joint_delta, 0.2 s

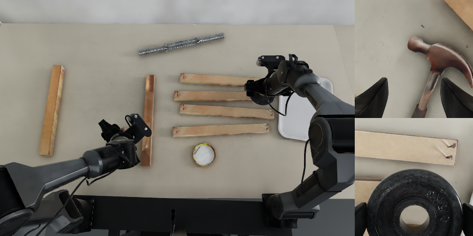R joints 0 106 -64 3 39 -2, 379 -303 69, 20 0 -98, 0 -100 -1, 95. L joints -55 85 -34 40 49 -35, 214 188 84, 39 28 -88, -65 -59 -48, 56. Camera 1 4 851, 34 -1 -94, -2 -100 0

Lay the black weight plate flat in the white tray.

R436469512498485500480 L523500473464474487499
